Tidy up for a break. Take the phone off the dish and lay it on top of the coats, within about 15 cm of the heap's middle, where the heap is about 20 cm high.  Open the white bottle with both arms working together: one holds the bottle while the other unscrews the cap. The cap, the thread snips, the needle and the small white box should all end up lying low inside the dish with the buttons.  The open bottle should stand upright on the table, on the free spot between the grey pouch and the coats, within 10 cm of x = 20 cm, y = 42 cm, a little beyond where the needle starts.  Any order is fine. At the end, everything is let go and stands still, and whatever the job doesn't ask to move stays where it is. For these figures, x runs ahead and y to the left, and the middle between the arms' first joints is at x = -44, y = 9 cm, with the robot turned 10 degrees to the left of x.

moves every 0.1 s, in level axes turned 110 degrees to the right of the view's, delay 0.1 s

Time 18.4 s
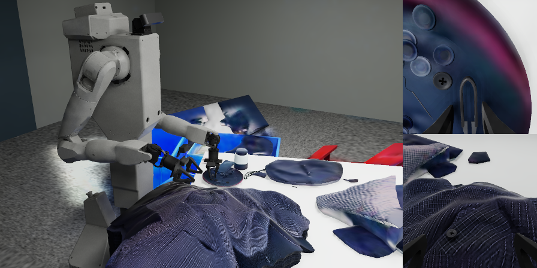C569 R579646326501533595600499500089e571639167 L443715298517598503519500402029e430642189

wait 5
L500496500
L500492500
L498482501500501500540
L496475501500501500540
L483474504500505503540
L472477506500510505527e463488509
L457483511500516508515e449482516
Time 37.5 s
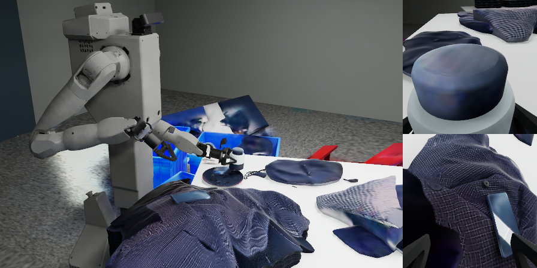C569 R564636296488567573575458551083e596629156 L424691328500513599600499500083e440641176

R423492532483467474500e497554631 L551480507504520502490
R416497535482462474500e498548643 L550480508504519503490
R408501537481457474500e491543651 L547482508504517506490
R401504538480453473500e480538658 L546480509505516507490
R394507540480449472500e469532663 L543481509506515508490
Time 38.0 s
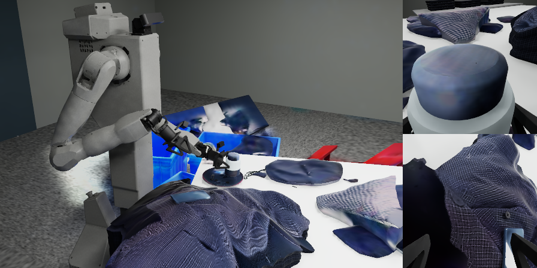C569 R546636303478576561552456573083e593640179 L451689329532514594594506467083e434639177

R388510541479446471500e485519682 L540482509506513509490
R385513541479446471500e508500702 L533483509506511508490
R383516542479446470500e513486712 L528483508505509506490
R385521543480449471500e503481703 L518485508505506504490
R386527544480451470500e490478694 L512486507504504502490
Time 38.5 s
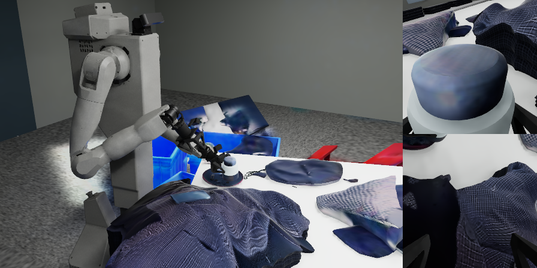C569 R527638308468582548529460587083e591645201 L466687330546516587586517452083e431640180

R387532545481455471500e476476681 L506487506504502501490
R388536545482459472500e463474668 L503488504503501500490
R389539546483462473500e452472655 L502488504503500500490
R389540546484466475500e442471642 L502488504503500500490
R390541545485469477500e435469629 L502488504503500499490
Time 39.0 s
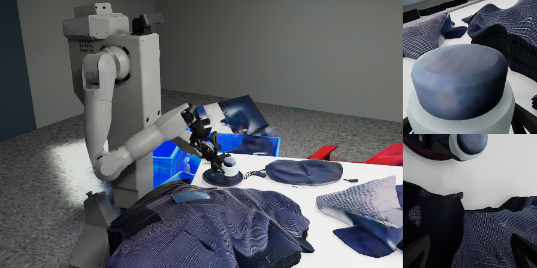C569 R507644315467589531504468595083e588645226 L468687331548517586584519450083e430640182

R393541544486472479500e430468617 L502489504503500499490
R402537541487476482500e431467602 L501491503
R411533537489479485500e434468587 L500494503
R428525531491484488500e446471571 L500496502
R445518524494488491500e458475554 L500498502
